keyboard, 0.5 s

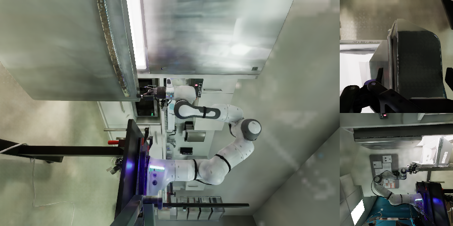R 33 192 -837, 3 100 -2, -50 3 86, 87. Camera 131, -11 0 -99, 0 -100 0

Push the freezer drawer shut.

> d4 r45 w14 i1 e10 l1
